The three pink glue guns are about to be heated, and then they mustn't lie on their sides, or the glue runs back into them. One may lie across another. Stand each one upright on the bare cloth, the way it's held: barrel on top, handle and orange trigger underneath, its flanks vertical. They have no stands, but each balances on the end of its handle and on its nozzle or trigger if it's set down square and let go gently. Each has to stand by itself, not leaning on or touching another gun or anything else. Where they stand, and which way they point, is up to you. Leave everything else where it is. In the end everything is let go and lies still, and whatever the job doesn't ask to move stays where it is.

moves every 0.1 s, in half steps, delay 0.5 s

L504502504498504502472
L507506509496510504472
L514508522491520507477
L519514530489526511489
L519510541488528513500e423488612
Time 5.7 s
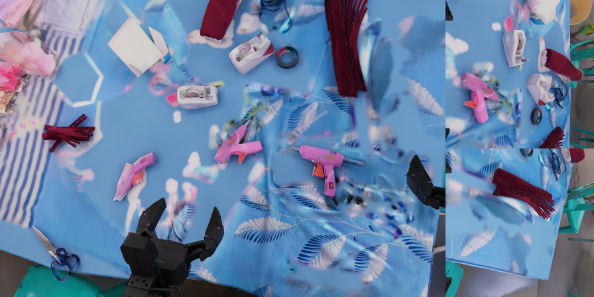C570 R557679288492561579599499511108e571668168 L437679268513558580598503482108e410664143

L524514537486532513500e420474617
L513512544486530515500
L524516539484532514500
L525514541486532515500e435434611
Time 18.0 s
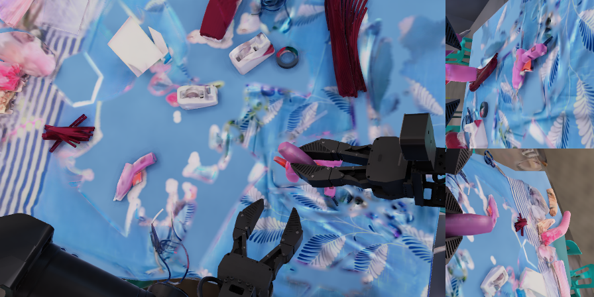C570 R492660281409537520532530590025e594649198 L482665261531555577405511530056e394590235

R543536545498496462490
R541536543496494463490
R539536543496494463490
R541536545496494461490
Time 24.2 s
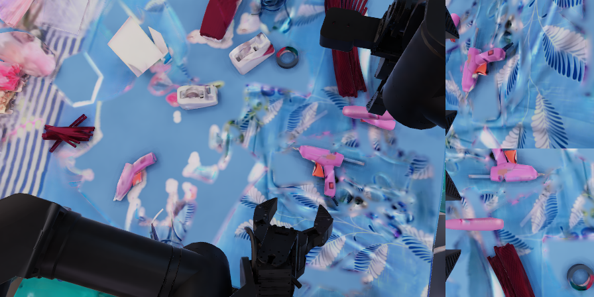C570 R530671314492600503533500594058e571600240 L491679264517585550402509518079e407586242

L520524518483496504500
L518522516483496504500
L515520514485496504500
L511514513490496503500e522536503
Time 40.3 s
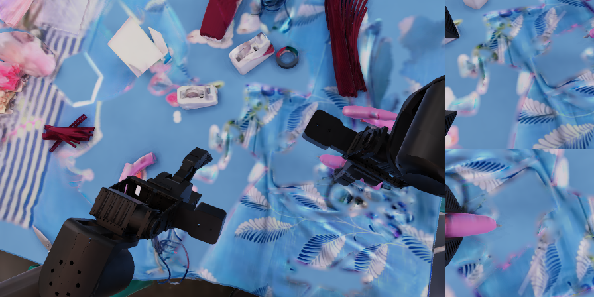C570 R514697284480597511551501586028e584606234 L441677280511590543462544418080e367612204

R501516492 L448520518490478497500
R501512494 L441526519487474494500
R501510494 L450522516489478495500
R499508494 L450522516488478497500
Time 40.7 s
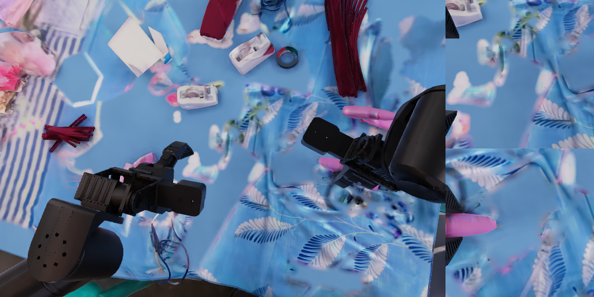C570 R514702284481598512551499586028e584608234 L431681283508593536479537409080e367612202

R499508494 L443526520485474494500
R501506492 L450522516489478495500
R501506492 L450522518489478495500
R501506492 L448526516487476494500
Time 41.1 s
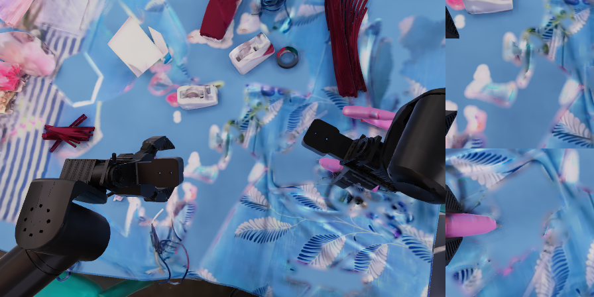C570 R514704284481598512551499586028e584609234 L420686287507595529496529404080e367613203

R503504494 L450522516488478497500
R502504496 L458518513490482497500
R502502496 L466514512493484495500
R502502496 L471512511494488497500
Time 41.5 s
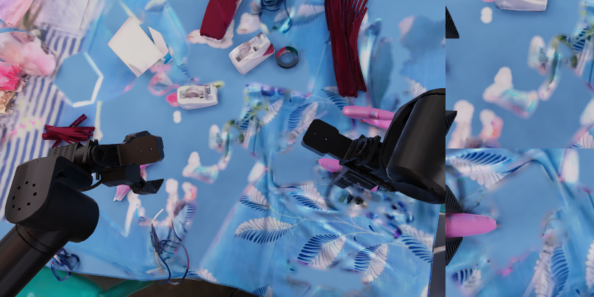C570 R514705284481598512551500586028e583609234 L410690290506598521512520403080e368614204

R502502496 L477510509494490497500
L481510506494492497500
L483508504496494500500
L487506505498494500500
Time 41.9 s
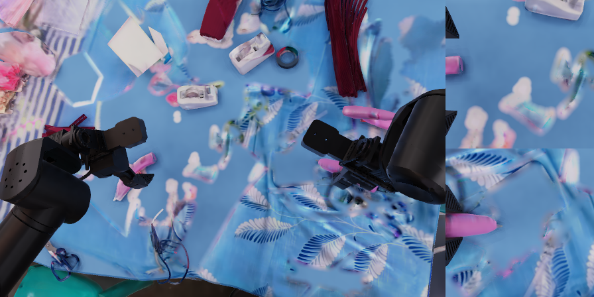C570 R514705284481598511551500586028e583609234 L400694293507599514527512404080e370615207

L488508503496494498500
L486508502496494498500
L485506504496494500500
L494504503
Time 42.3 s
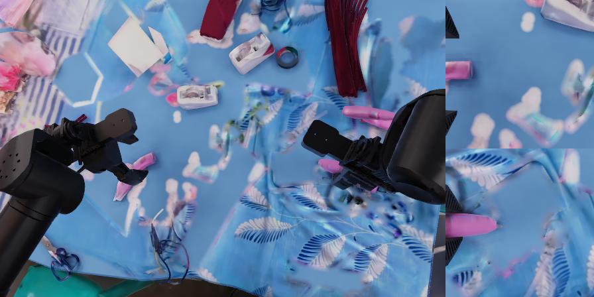C570 R514705283481598511551500586028e583609234 L396696295508599511534508406080e371616209

L498504502
L498504498
L498504498
L498504498
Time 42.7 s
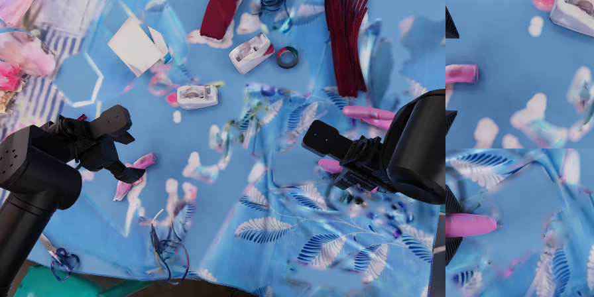C570 R514705283481598511551500586028e583609234 L393697296509599509537505407080e372617210

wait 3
R500502500 L500512500500498500476
R500504500 L502522500500498500476
R500504500500500500514 L504540500500500500482
R500504500500500500505 L504554502500500500493
L504556498
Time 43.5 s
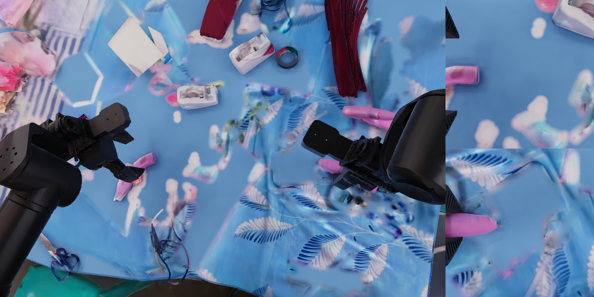C570 R514705283481598511551500586028e583609234 L393697296509599508538504408080e372617211

R493490509 L504550498
R493490511 L502534500
R493492509 L502522498
R495494507502500502526 L500510500500500498460
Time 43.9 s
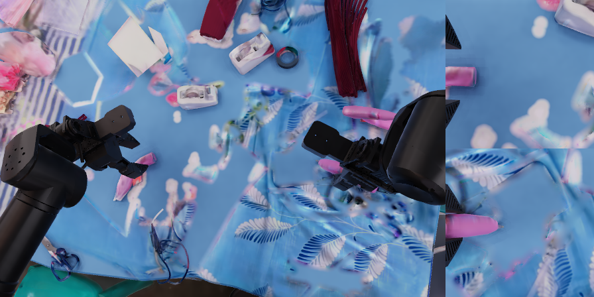C570 R515706282482598510551500586032e583609234 L393703297508599509539505408057e373619212

R498494504502500500526 L500504500500500498460
R500494502500500500519 L500500500500500500467
R500496500500498500507 L502498500500500500484
R500494502 L502498500500500500484
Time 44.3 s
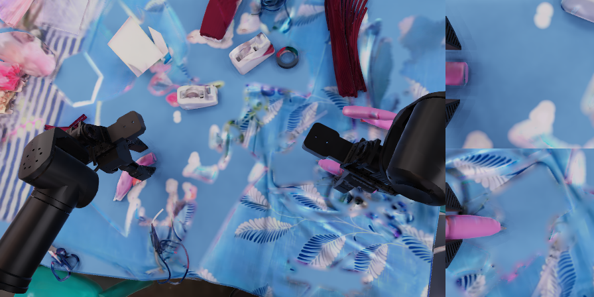C570 R515706282482598510551501586032e583609234 L393712297508599509539505408056e375622213

R500494498 L500498502500500500484
R502488496 L500484502
R502484498 L500470502
R502478502 L504446500504500500490
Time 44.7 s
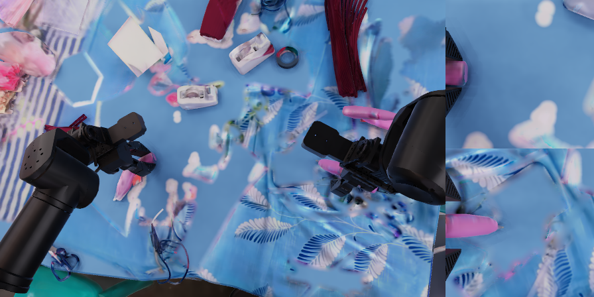C570 R514705283481598511551500586057e583609234 L393713297509599509539505408030e375623213

R502476500 L510432499506502501490
R502482500 L512448503
R502480500 L530464498510510501490
R502474498 L550468490518516502490
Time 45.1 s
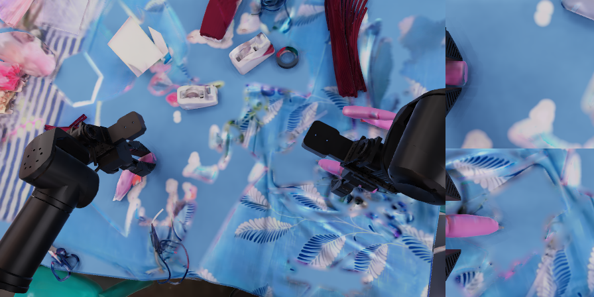C570 R515704283481598511550500586057e584608234 L394711296509599508539504408030e375622213

R500478500 L544476489514512502490
R500478500 L548486485514512502490
R504474498 L560486485520518502490
R502472502 L560488483518518502490
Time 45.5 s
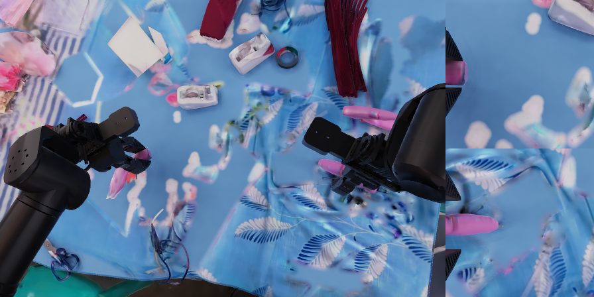C570 R515700283481598511550500586057e585606234 L396701296508599512537508407030e372618210

R502472500 L560488483518516502490
R502470498 L565486481520518502490
R502472500e504470500 L561488481518518502490
R502470500e504468500 L558490483518516504490e497510488
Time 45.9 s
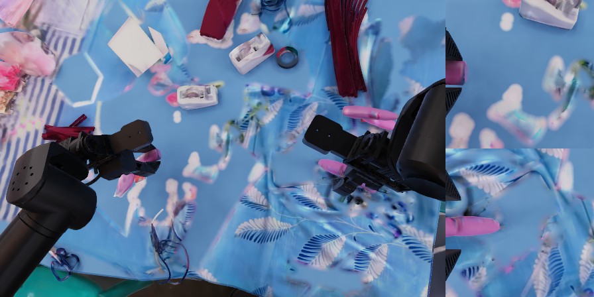C570 R515695282481598510550500586057e585604234 L406696295508597523528520406030e369616206

R508470501 L562488483520518504490e499514490
R506474501 L565490481516518500490
R502472500 L560490483518516502490
R502468500 L562486483522518503490
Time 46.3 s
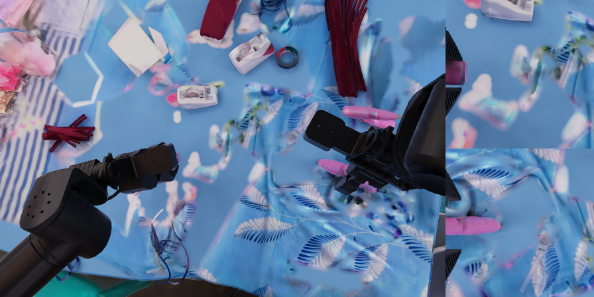C570 R515689282481598510550501586057e586601234 L419693292510593536515534407030e367616202

R500470500 L563492477516518502490
R498470500498500500500e496464500 L561492479516518502490
R494470499e492460501 L569490482520518502490
R498472504498500500500 L563492481518516502490
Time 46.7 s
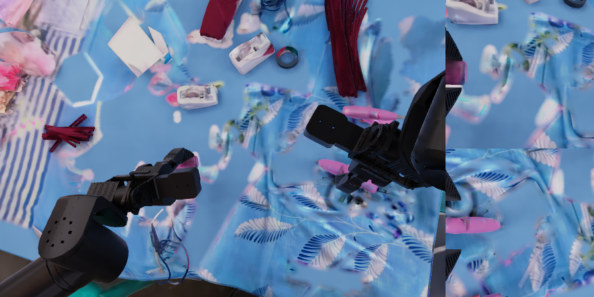C570 R516684282481598510550500586057e586596234 L431691289513587547503547412030e367617200

R494476499496500500500 L565494477516518502490
R490476497494500499500 L565490479520518502490
R486476498 L561492479518516502490
R484474500494500501500e477462503 L561494479516516502490
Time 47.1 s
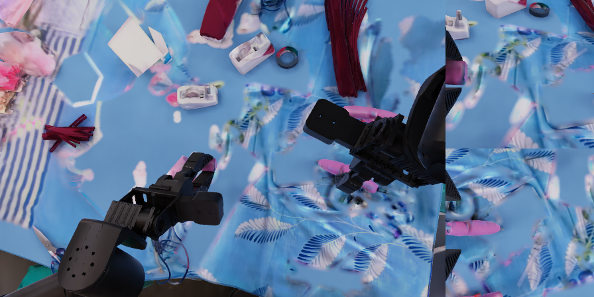C570 R515677281481598509550502586057e586591234 L443688287518579558491560421030e368620200

R482474498490500501500e471456505 L567492480518518502490
R490476503494500497500 L561492481516518502490
R486480498492498499500 L561492481516518502490
R478480495490498501500 L566488484522518503490e523536509
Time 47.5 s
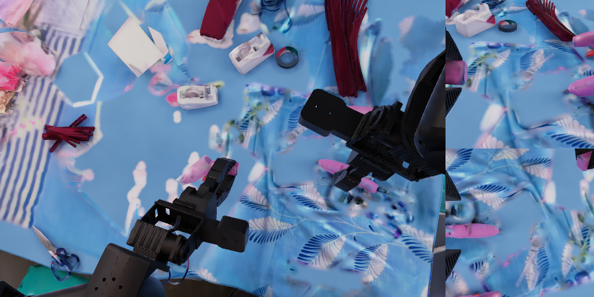C570 R514672281481598506550504586057e583586235 L456685284524570567481571432030e370624202

R480480500492500499500 L561494481518516502490e523534507
R478478499492500501500e464464502 L557502476514516504490
R478478499490500501500e460460501 L563492481520518504490
R490482503492500497500 L560492483518516502490
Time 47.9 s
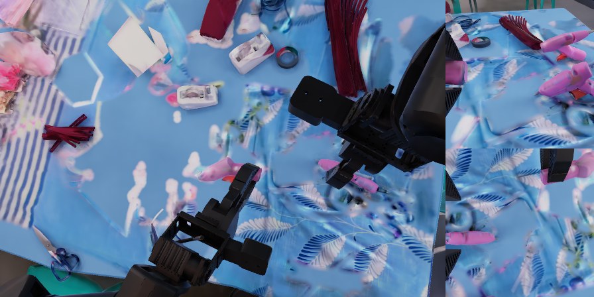C570 R510667281480598500550510586057e578580236 L469682281532561572472579445030e373629205

R490486503494500497500 L558494483516516504490
R488486499494500499500 L564490483520518504490
R488488499494500499500 L558490485518516502490
R492492501e476474495 L548496487514514502490
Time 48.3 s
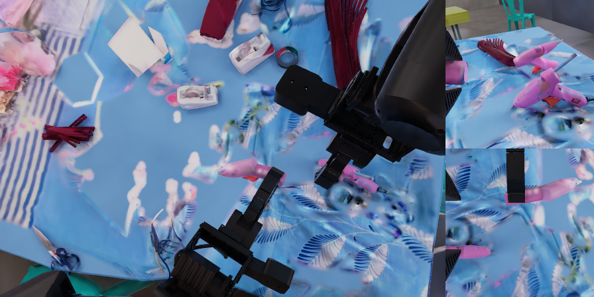C570 R505663279478597492549518585057e572576237 L482679278540551577464585462030e378635207

R494496499498498500500e479474493 L541494491514512502490
R502496502 L535492492512510501490
R500498502498500498500 L529494493510508501490
R498498500 L523494497508506501490e508512497
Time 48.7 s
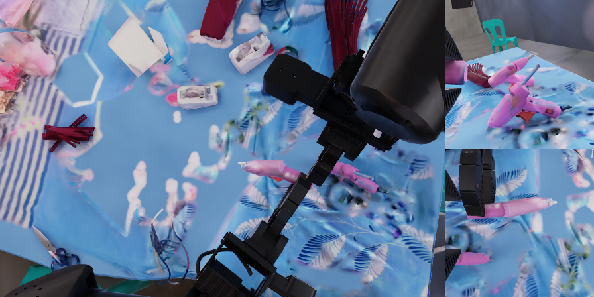C570 R502659279478597487549522584057e566572237 L495677274548541578459589479030e384640211

L517498496506506501490e506510497
R500500500 L512498497
R498500498498500500500e488486497 L514496498504504500490
R498500498e486484496 L517494496506504501490
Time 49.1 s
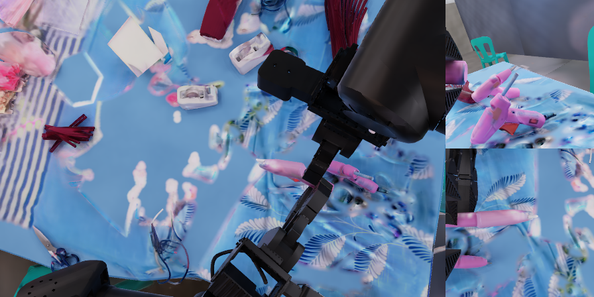C570 R501657279478596485549524584057e563569237 L503675272554534577457590490030e387642213

R504500502 L514494498506504501490
L512498497
L504498500
hold
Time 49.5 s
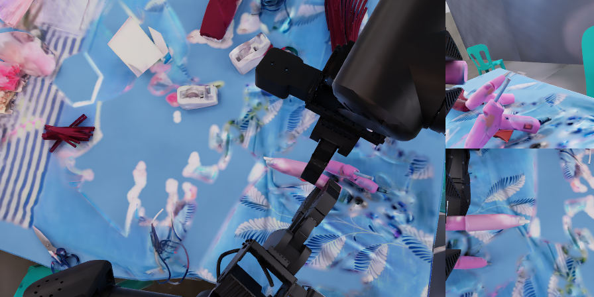C570 R500657279478596484549525584057e562568237 L506675272556532576456590495030e389644213

hold
hold
hold
R498512500
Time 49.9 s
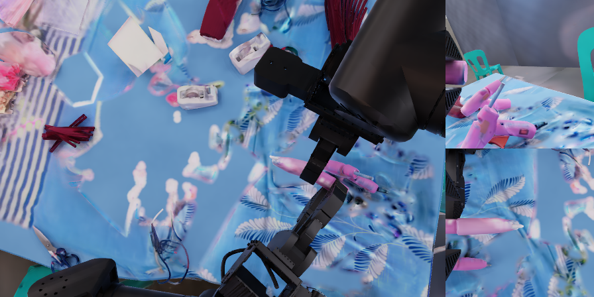C570 R500657279478596484549525584057e561567236 L509674271558530576455590498030e390644214

R496524498498500500500
R493546493
R491560493
R491556489
R491548487
R493530491498500500460
R499520494498500500460
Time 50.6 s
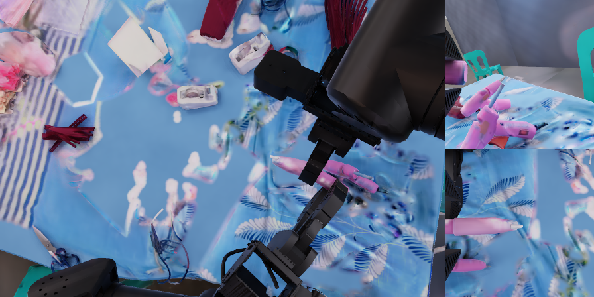C570 R499660279478596484549525584057e560568237 L509674271558530576455590499030e390644214

R500510498500500500470
R502504500500500498488
R500502498500500500493
R500502498500500500493e504510502
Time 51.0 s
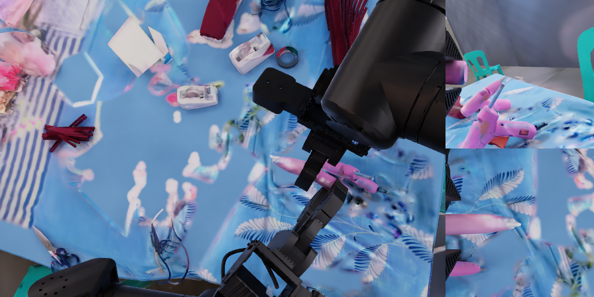C570 R497669278478596483549526583053e560573238 L509674271558530576455590499030e390644214

R500502498500498500493 L502498500502500500527
L500498500502500500527
L493498489500500500521
L484496480498500500509
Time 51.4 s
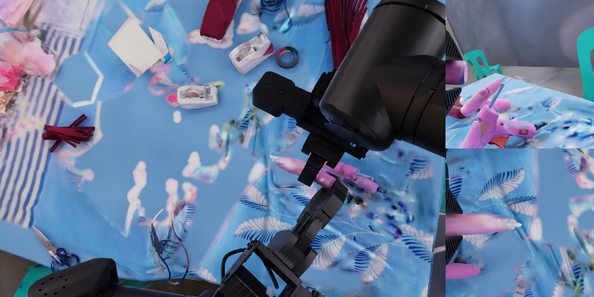C570 R497671277478596483549526583026e559574239 L509674271558530576455589499030e390644214

L466492464
L453486454
L464492462
R502494502 L459492471
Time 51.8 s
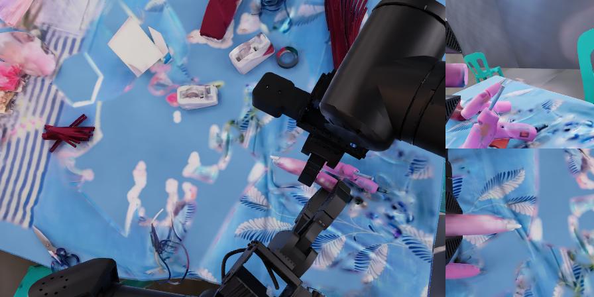C570 R497671277478596483549526584026e560575239 L509673271558529576456590500051e389644213

R502490502 L443488473
R500486502 L439488473
R488496499504496500490 L441488475
R479506493508494501490 L436486478
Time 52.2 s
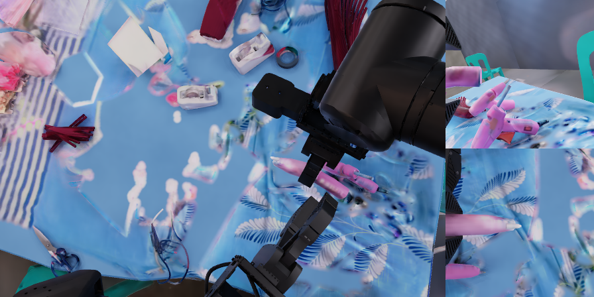C570 R497671277478596483548526584026e560575239 L502670264558529576456590500056e383640208

R471512487508492503490 L432486482
R483506490504494502490 L461492489
R476522485506492501490 L463492490
R460540481512488501490 L448488484
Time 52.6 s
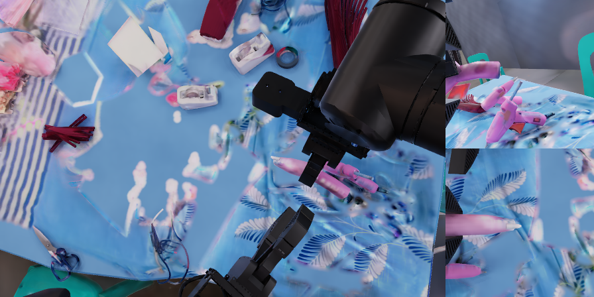C570 R497670277479596483548525584026e560575239 L491667260558529576456590500056e373632201

R450550466512484503490e499546510 L433486484
R465534474508488503490e501540508 L457490489
R463534475505490505490 L461490491
R458542481512488503490 L453486488
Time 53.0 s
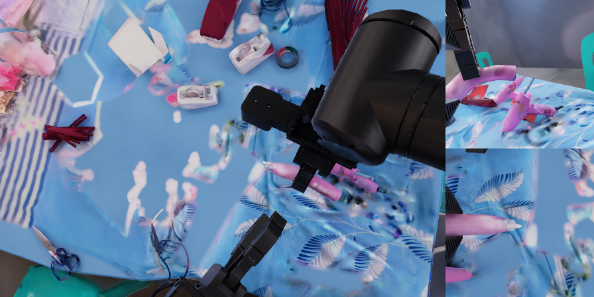C570 R493672276479597487544521587026e560576239 L480664257559529576456590500056e364619190

R451550468512484501490 L443486489
R465536474508488501490 L461490493
R470542478506490501490e489546505 L472494497e504456482
R470550484508490501490e487556505 L478494495e506462487
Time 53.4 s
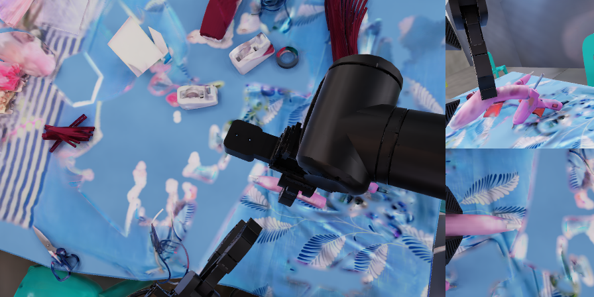C570 R485680271478597493536514592026e560582241 L470661254559529576456590499056e360605179

R463550472504490502490 L479500493
R474530483504494502490 L486500496
R489526493 L492500499
R496530496
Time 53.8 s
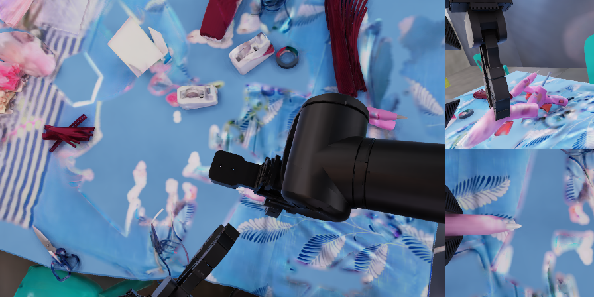C570 R478688268477597500528507596026e557587242 L461658252558529576456590499056e360593168

R498532496e498534500
R498526500e500534498
R494516497500500502490
R496512500
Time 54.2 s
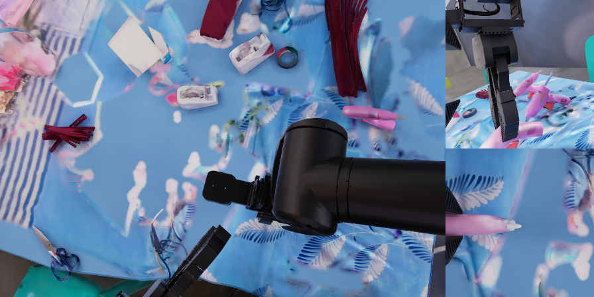C570 R472696265476597502523504597026e555596242 L458657251558529576456590499056e360587166

R498512502
R500516502
R502514500
R500510498e498520498
